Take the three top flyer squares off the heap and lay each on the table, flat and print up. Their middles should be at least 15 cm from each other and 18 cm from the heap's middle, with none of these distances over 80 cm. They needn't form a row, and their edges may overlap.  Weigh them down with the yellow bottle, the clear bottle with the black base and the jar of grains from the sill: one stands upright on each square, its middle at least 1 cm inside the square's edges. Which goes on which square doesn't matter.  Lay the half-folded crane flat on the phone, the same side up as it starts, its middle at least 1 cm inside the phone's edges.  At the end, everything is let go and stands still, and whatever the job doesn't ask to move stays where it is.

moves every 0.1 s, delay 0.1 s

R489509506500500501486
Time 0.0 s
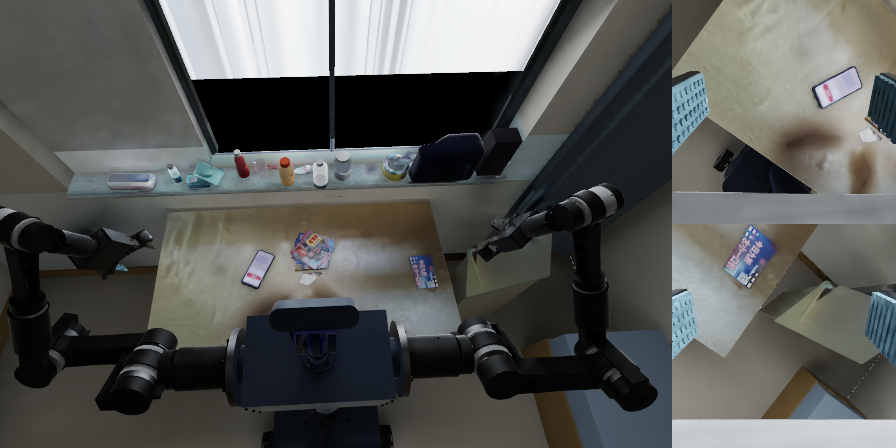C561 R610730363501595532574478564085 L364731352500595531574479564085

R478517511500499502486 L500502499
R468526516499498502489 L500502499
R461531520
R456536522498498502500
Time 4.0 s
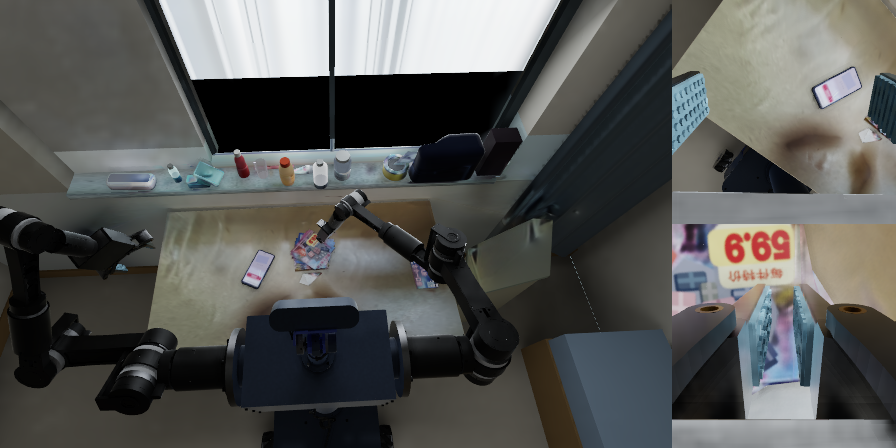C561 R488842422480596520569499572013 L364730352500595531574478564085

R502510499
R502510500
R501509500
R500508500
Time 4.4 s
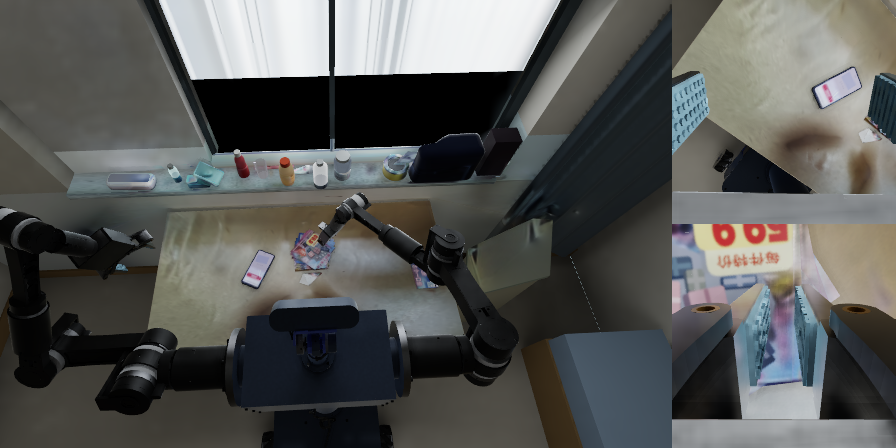C561 R489846422480596520570500572014 L364730352500595531574478564085

R500505500
R499504500
hold
hold
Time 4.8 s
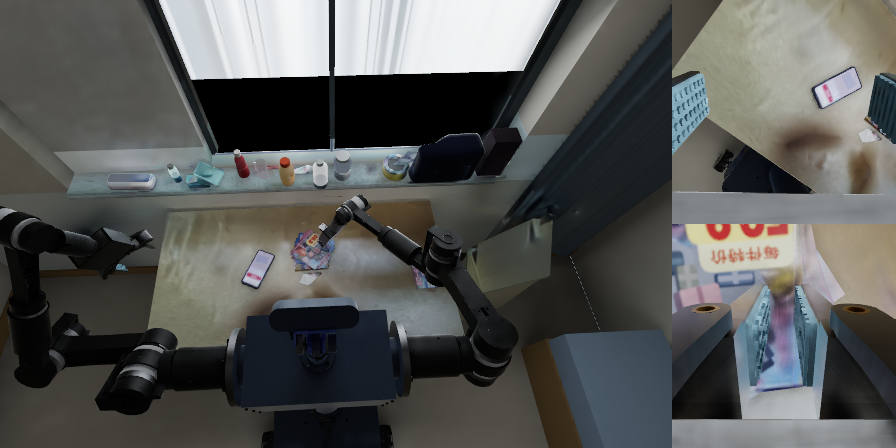C561 R489849422480596520570500572014 L364730352500595531574478564085

hold
hold
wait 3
R500500500499500499487
R500499500499500499486
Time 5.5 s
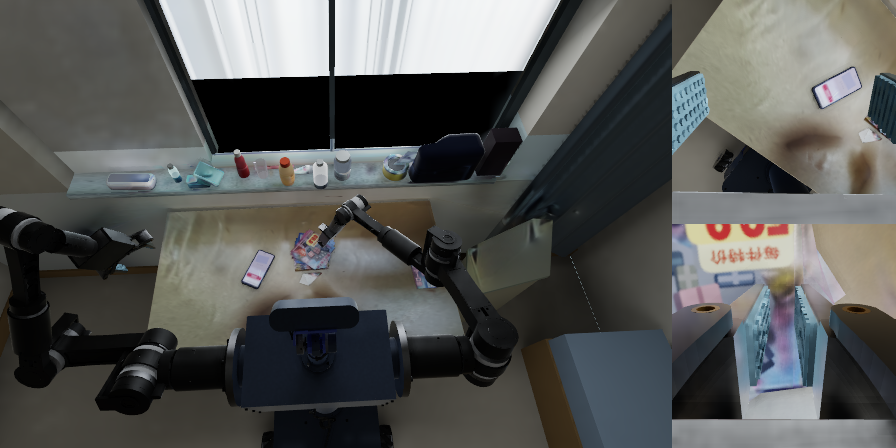C561 R489849422480596520570500572012 L364730352500595531574478564085

R500499500500500500492
R500500499500500500493
R501501500500500500493
hold
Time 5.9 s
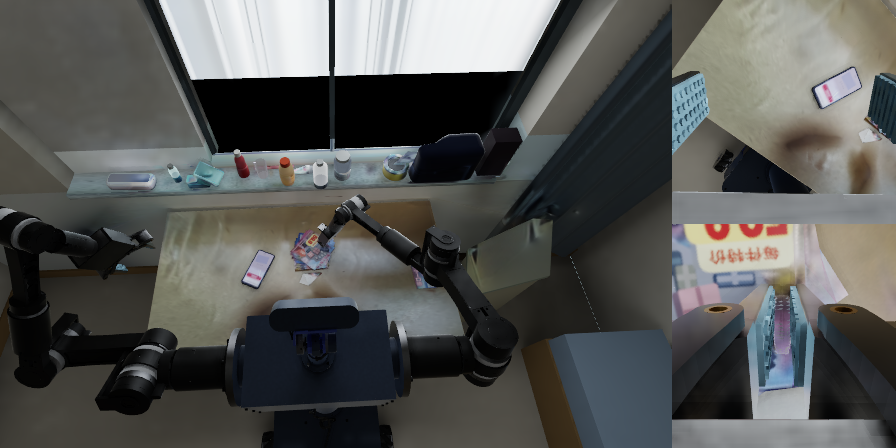C561 R488849421480596519569500572009 L364730352500595531574478564085

hold
hold
hold
hold
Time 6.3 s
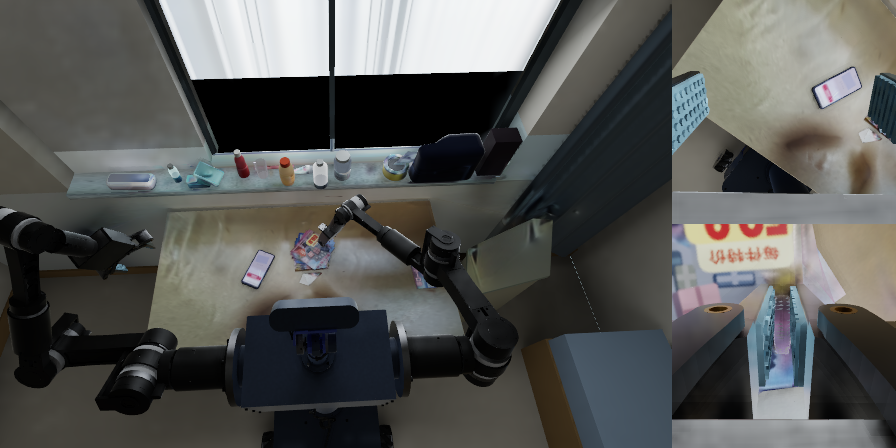C561 R489849422480596519569500572009 L364730352500595531574478564085

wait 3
R511491503500504500493
R523482507500508500493
R538476513500511500493
R545473513500513500493
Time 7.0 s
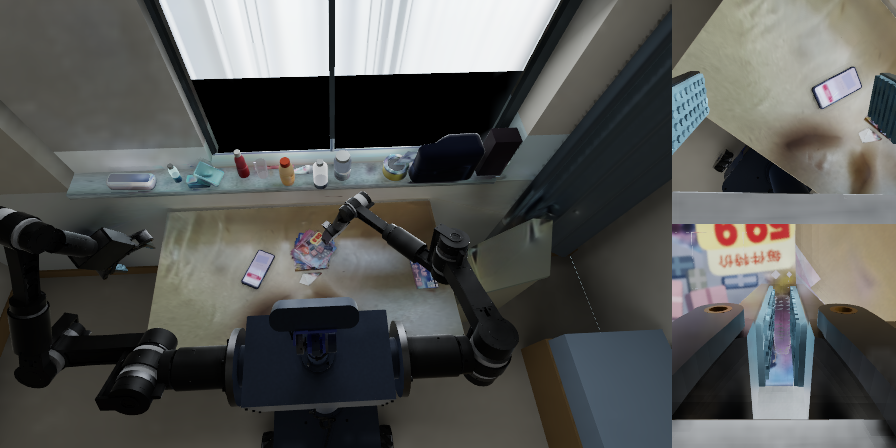C561 R494844423481596520575500566009 L364730352500595531574478564085

R551477514500514499493
R554482513500514499493
R556489512500513500493
R558495511500513500493
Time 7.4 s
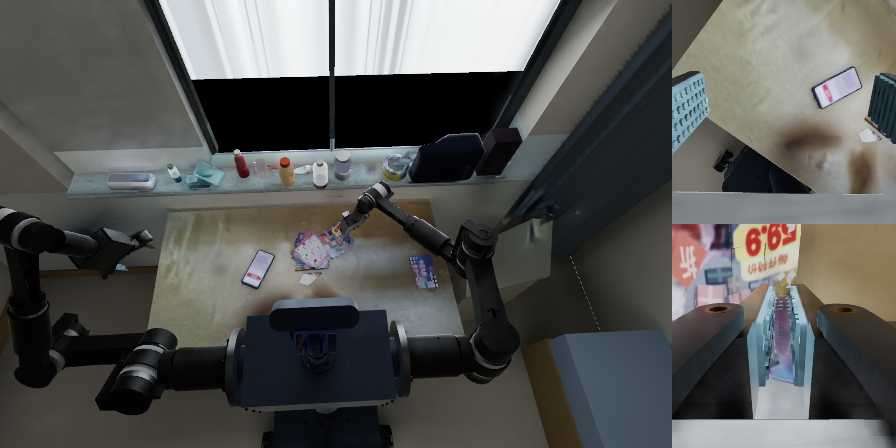C561 R515836429486596523587500550009 L364730352500595531574478564085

R559500510500513500493
R558502509500512500493
R557503509500513500493
R558503509500513500493
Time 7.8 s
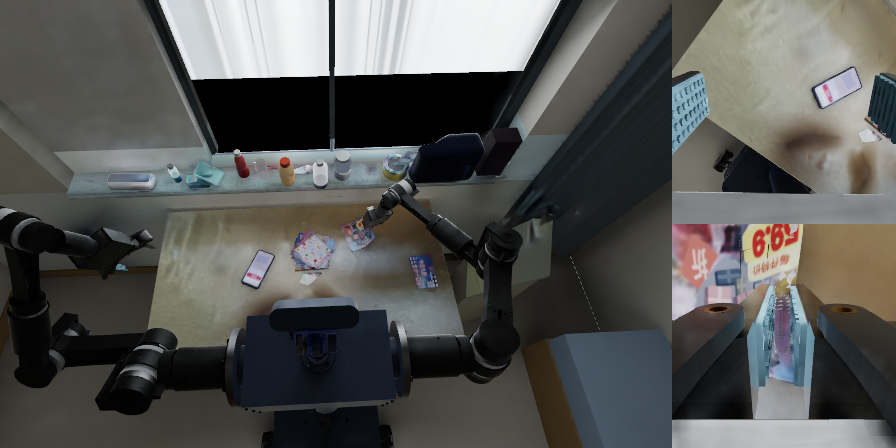C561 R539835434491596525595500533009 L364730352500595531574478564085

R557505508500513500493
R556507507500513500493
R555512506500510500493
R554515504500508500493
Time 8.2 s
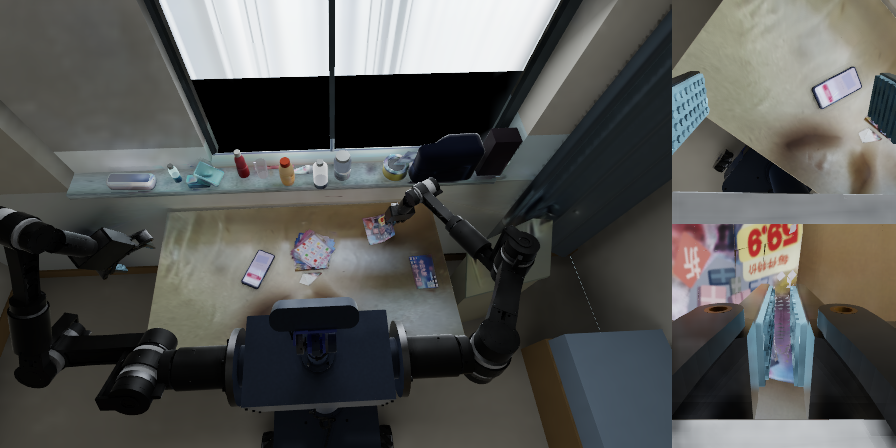C561 R563837439496596527599500515009 L364730352500595531574478564085

R548517502500507500493
R541518501500505500493
R532516500500503500493
R527514500500503500493
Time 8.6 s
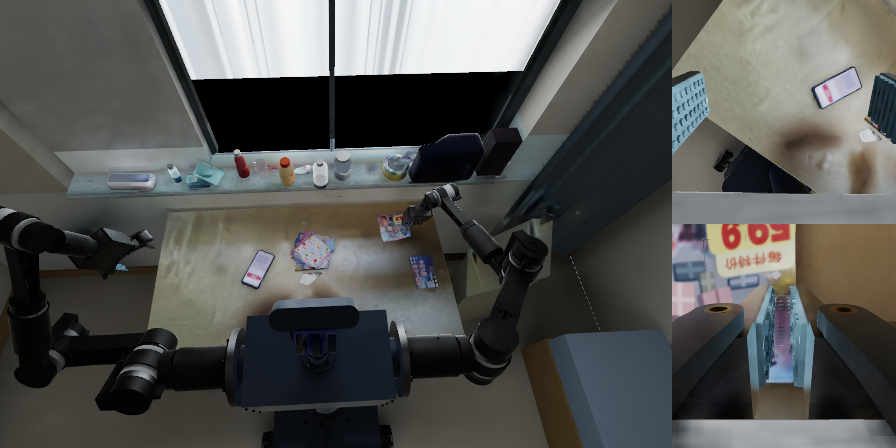C561 R581844440498596527600500507009 L364730352500595531574478564085

R519510500
R514507499
R507504499
R502501500
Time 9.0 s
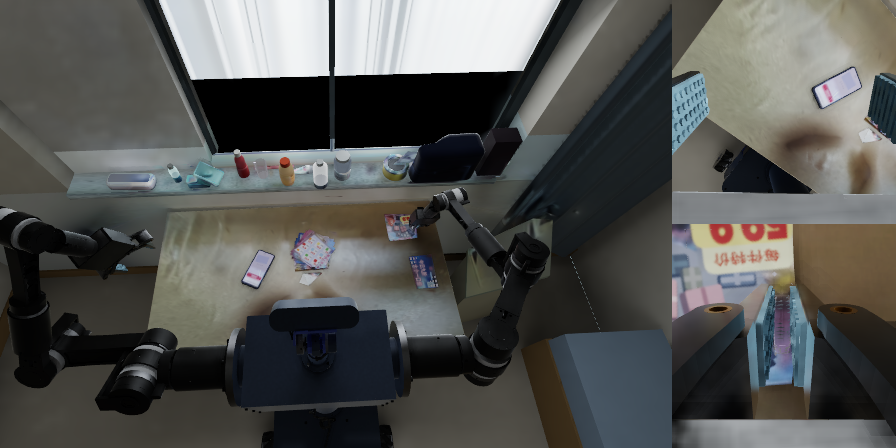C561 R589848440499596527600500505009 L364730352500595531574478564085

hold
hold
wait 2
R500499500500501500535
R500498500500501500535
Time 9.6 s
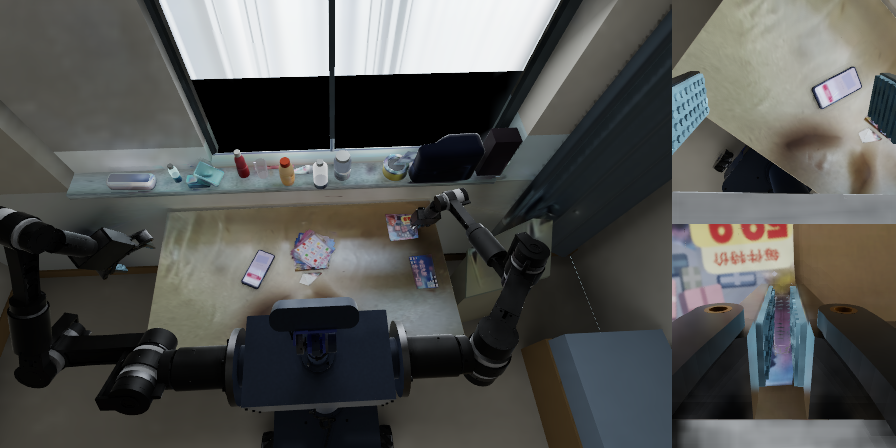C561 R589848440499596527600500504010 L364730352500595531574478564085

R500499500500500500530
R500500500500500500511
hold
hold
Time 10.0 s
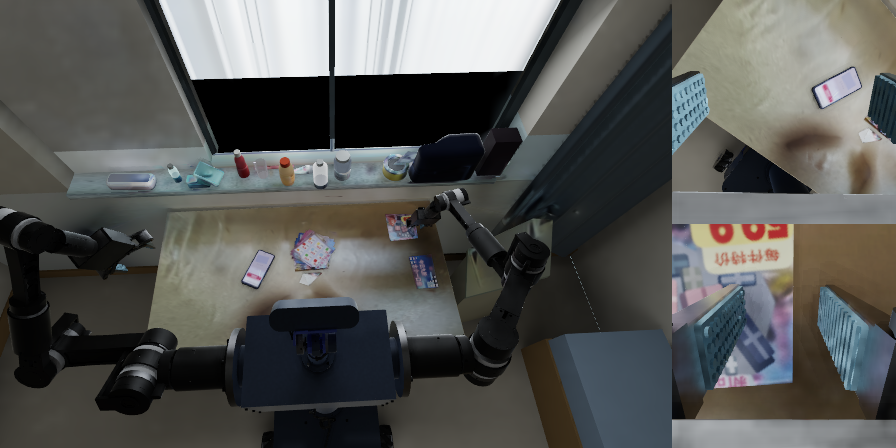C561 R589848440499596527600500504041 L364730352500595531574478564085

hold
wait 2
R494486499500498500530
R487472498500495500530
R475463498500491500522
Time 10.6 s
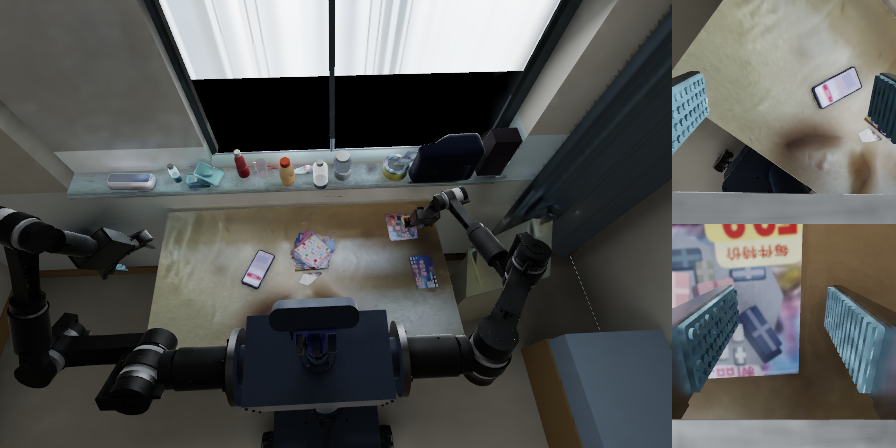C561 R588847439499596527600500506049 L364730352500595531574478564085

R465459496500489500506
R451470494501486500500
R442482493501483500500
R436492491500483500500
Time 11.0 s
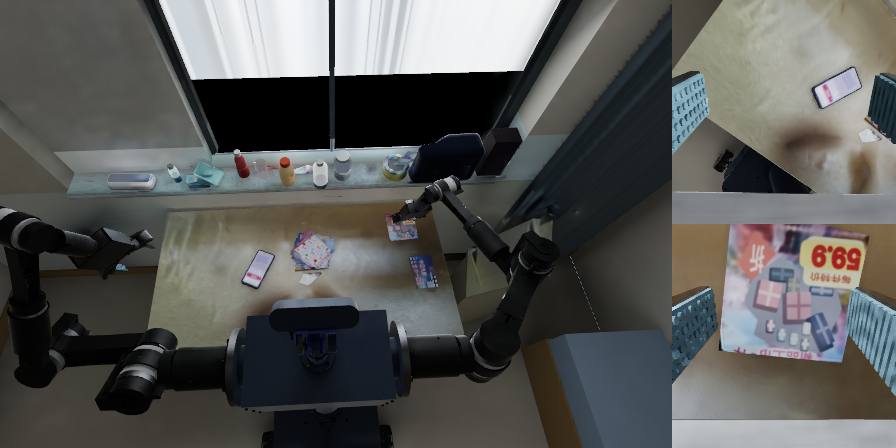C561 R570831437493596527597500525069 L364730352500595531574478564085

R436499491500484500500
R435500491500483500500
R435501491500483500500
R435502491500484500500
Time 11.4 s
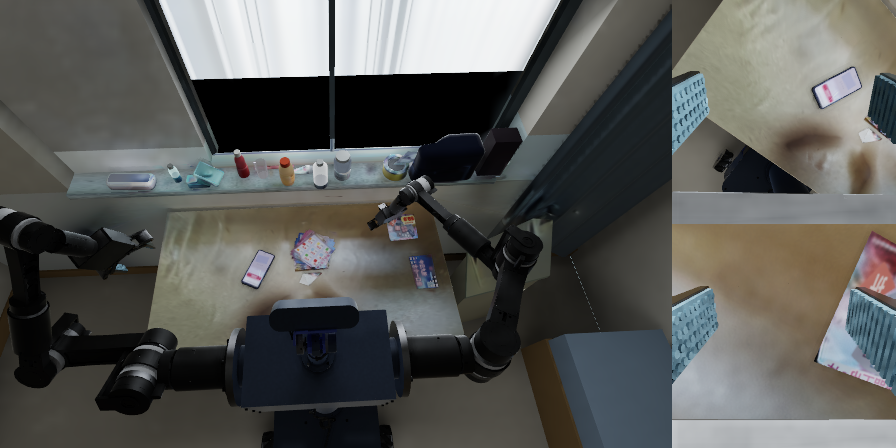C561 R544830432487596525588500548069 L364730352500595531574478564085

R434502491500484500500
R436505490500486500500
R437507490499487500500
R444509491499491500500
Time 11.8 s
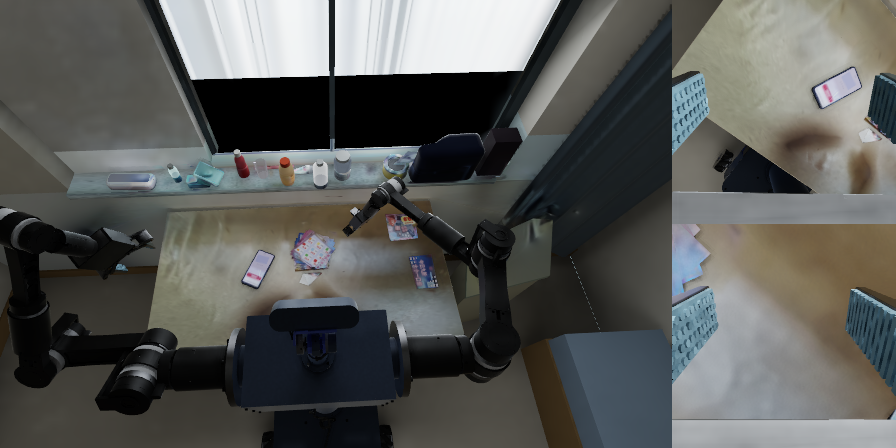C561 R517831428482596521575499566069 L364730352500595531574478564085

R448510492500495500500
R457510493500496500500
R464509494500496500500
R473508495
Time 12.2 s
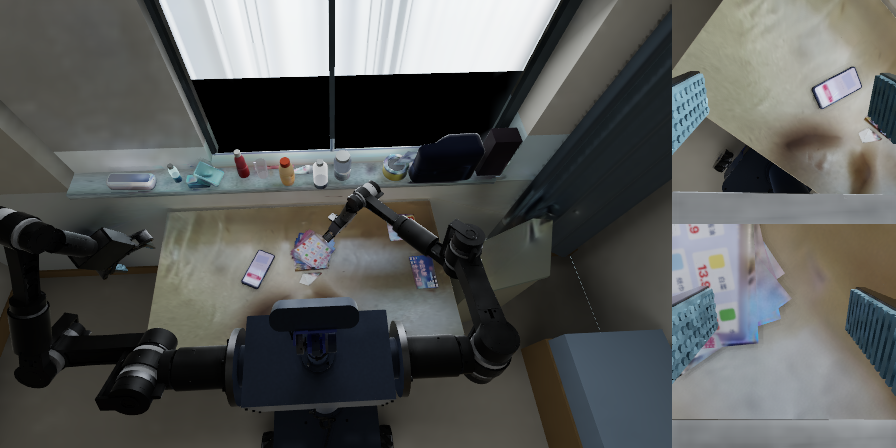C561 R497835424481596519569500572069 L364730352500595531574478564085

R478506496500498501500
R489503498
R496501498
hold
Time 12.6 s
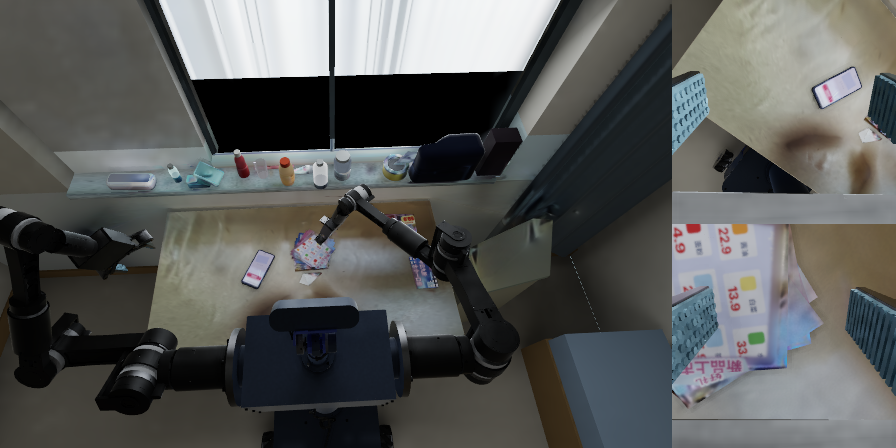C561 R491837423480596519567500574069 L364730352500595531574478564085

hold
hold
R500504500500500500460
R500508500500500500460
R500511499500500500460
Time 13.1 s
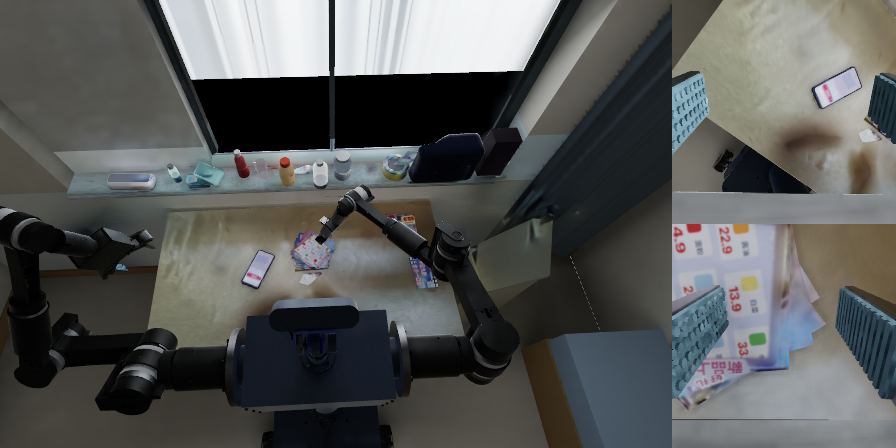C561 R490838423479596519567500574050 L364730352500595531574478564085

R499512499500500500480
R500512499
R499511499500501500505
R500511500
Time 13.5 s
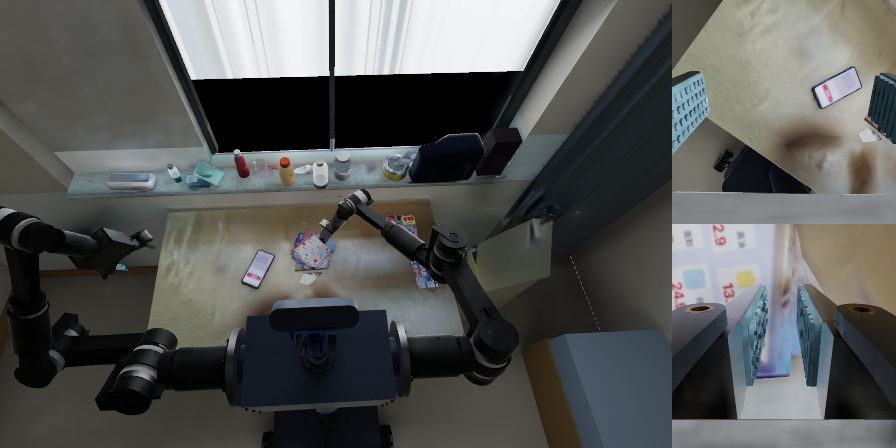C561 R490843423480596519567500574017 L364730352500595531574478564085

R500512500
R500510500
R499509499
R500506499
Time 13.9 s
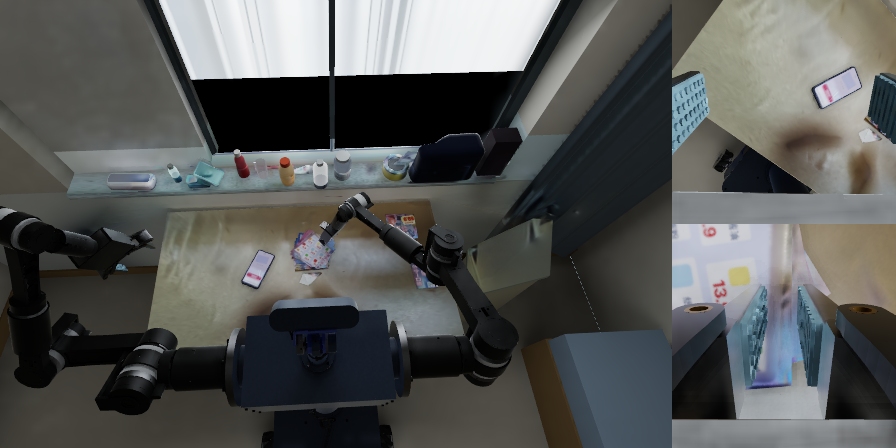C561 R490847423480596519568500573017 L364730352500595531574478564085

R500504500
R500502500
hold
hold
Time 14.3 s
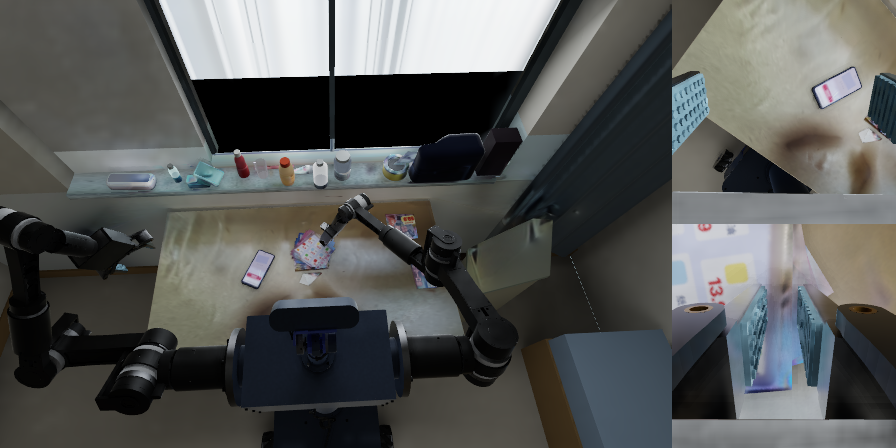C561 R490849423480596519568500573017 L364730352500595531574478564085

hold
hold
R500500500500500500484
R500500500500500500484
R500500500500500500491
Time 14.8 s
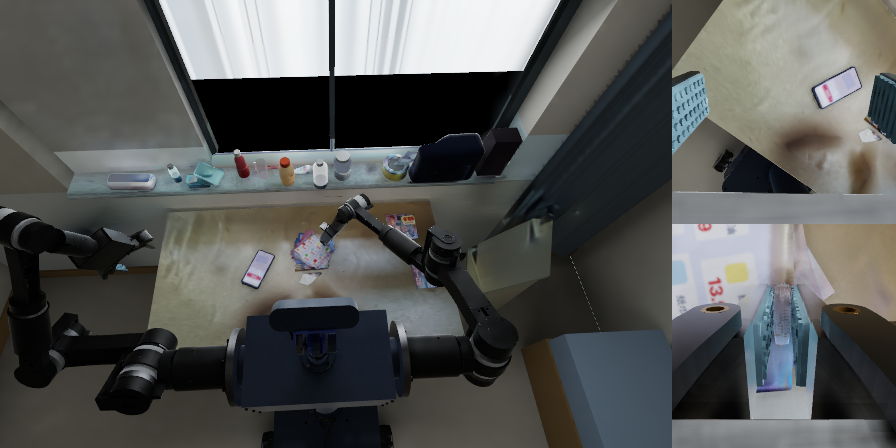C561 R490849423480596519568500573009 L364730352500595531574478564085

R500500500500500500493
R500500500500500500493
R500500500500500500493
R508489504500505500493
R516477509500510500493
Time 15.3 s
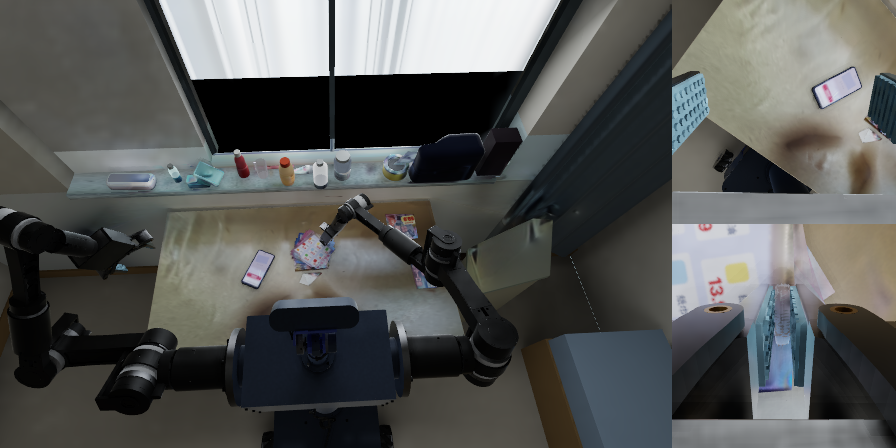C561 R490849422480596519568500573009 L364730352500595531574478564085

R529470516500515499493
R536467519500519499493
R538478519501522500493
R538490517501524500493
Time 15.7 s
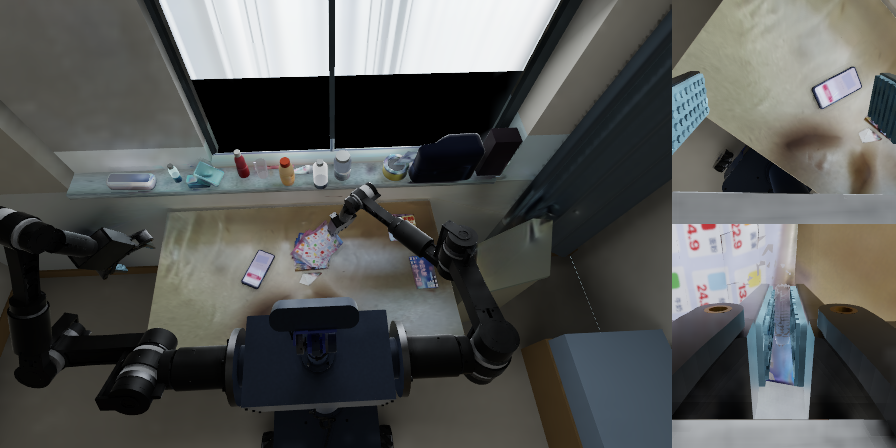C561 R502837429485596523585500553009 L364730352500595531574478564085

R539500515500524499493
R539505514500524499493
R542511512500519500493
R544516509500514500493
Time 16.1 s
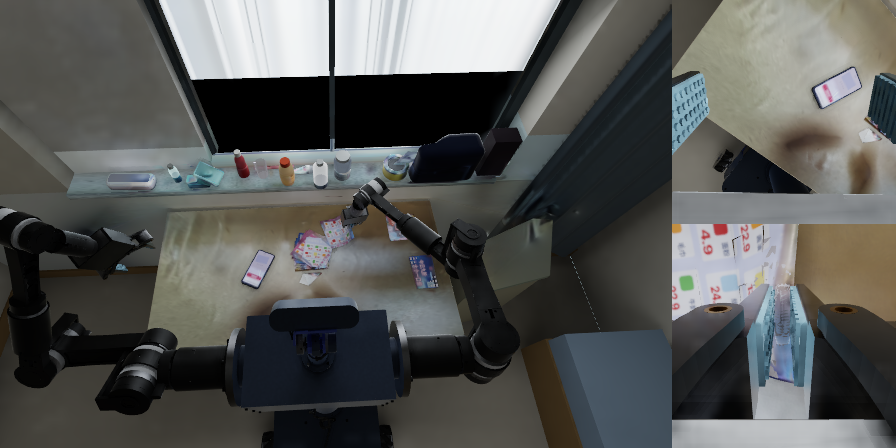C561 R518837436495596527598500520009 L364730352500595531574478564085

R544519505500510500493
R539520501500505500493
R533518500500504500493
R527515500500503500493
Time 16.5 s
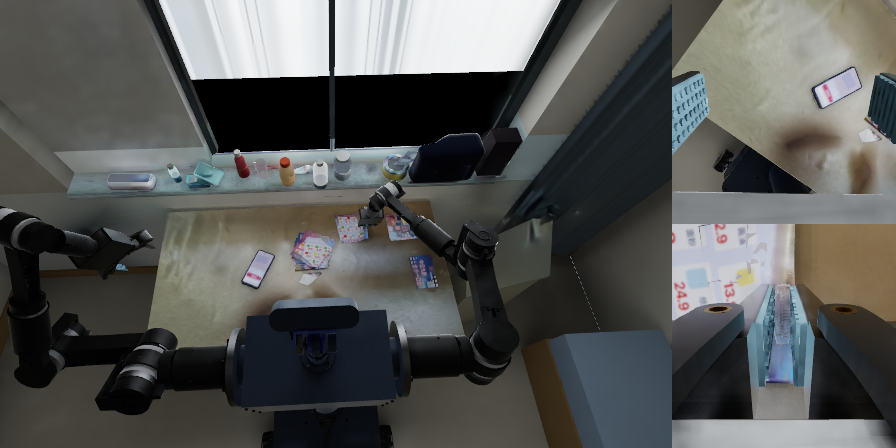C561 R534843439498596528600500508009 L364730352500595531574478564085

R519511500
R514508500500502500493
R507504500
R502501500
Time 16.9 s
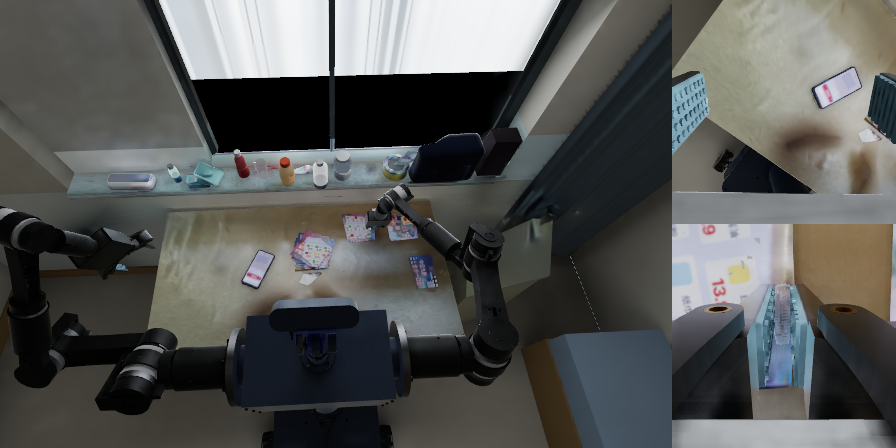C561 R542848439499596528600500504009 L364730352500595531574478564085

hold
hold
R500499500500500500535
R500498499500500500535
R500498500500500500530
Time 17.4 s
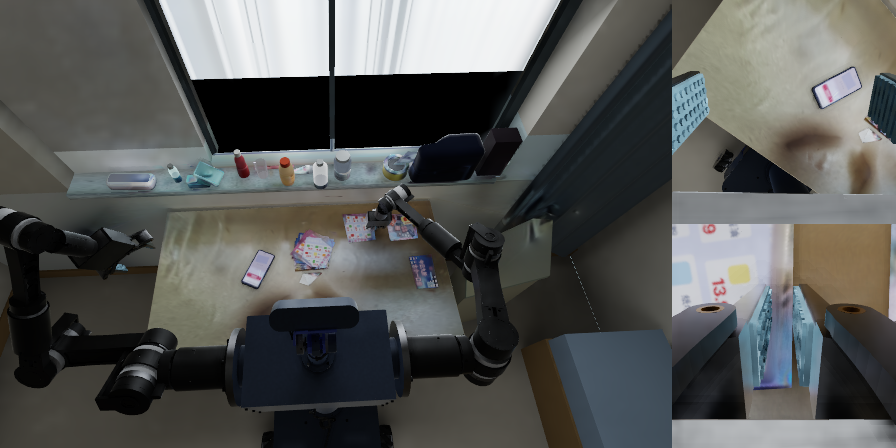C561 R543848439499596528600500504012 L364730352500595531574478564085

R500499501500500500511
hold
hold
hold
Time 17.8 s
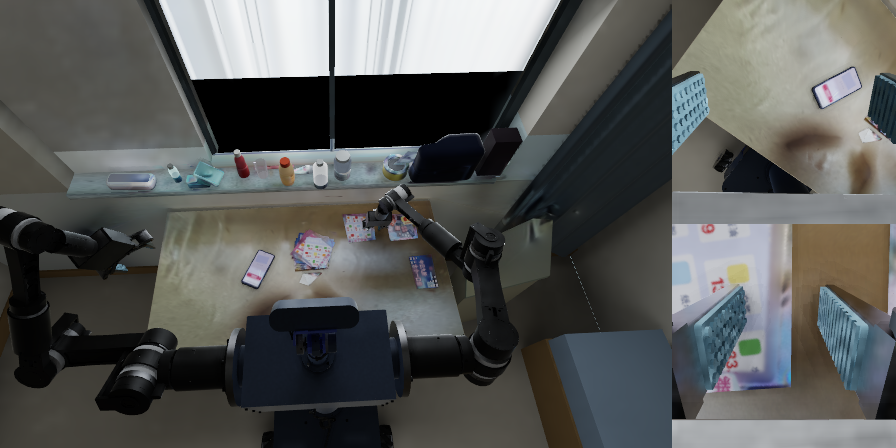C561 R543848439499596528600500503041 L364730352500595531574478564085

hold
R500486499500500500540
R500471500500500500540
R497456502501499500534
R493447501502499500515
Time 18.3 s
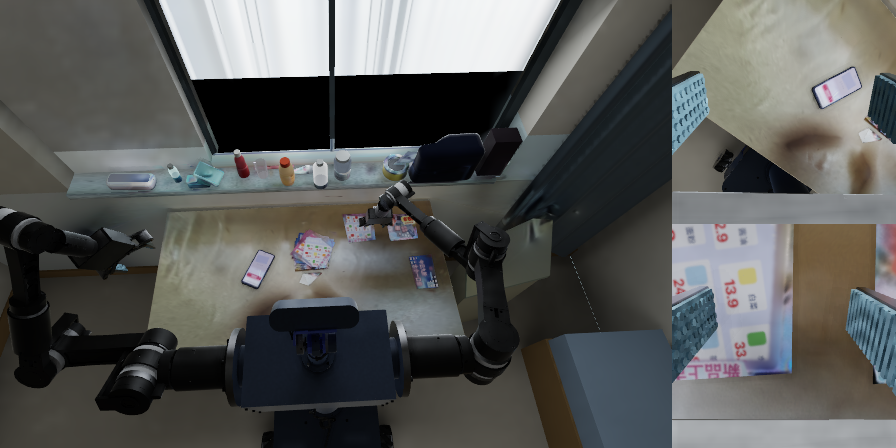C561 R542840438499596528600500504075 L364730352500595531574478564085

R481445502509499500506
R470447503515498501500
R465447502516497501500
R464449501516497500500
